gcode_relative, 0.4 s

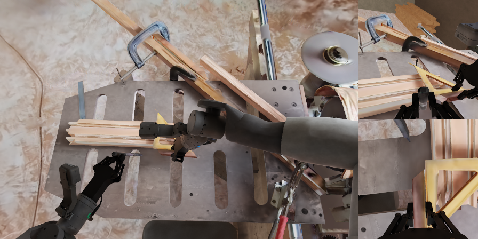R 389 50 69, 4 35 -94, 100 -7 2, 18. L 351 204 142, 88 -45 -17, -38 -87 31, 15. Camera 140 -3 863, 42 4 -91, 2 -100 -4

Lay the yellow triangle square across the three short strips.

T1 G91 G1 X4.7 Y-34.1 Z10.2 A0.1 B0.0 C0.1 S0.0
T2 G91 G1 X-1.3 Y4.9 Z-9.8 A2.6 B14.4 C-3.7 S9.7
